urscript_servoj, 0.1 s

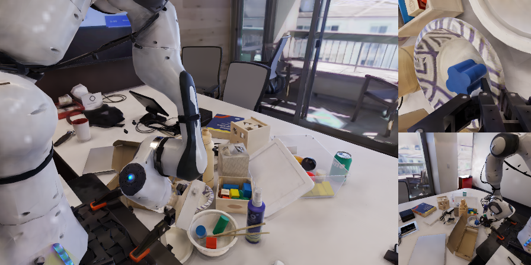R joints 10 43 -11 -149 160 131 95, 373 9 42, 58 19 -79, -76 -24 -61, 13. Camera -17 -467 638, 63 63 -45, 70 -71 -2
servoj([0.1789, 0.7458, -0.1875, -2.5958, 2.7854, 2.2791, 1.6598])
rq_move(218)

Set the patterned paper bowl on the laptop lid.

servoj([0.1836, 0.5894, -0.2042, -2.6764, 2.7533, 2.3520, 1.6627])
rq_move(216)
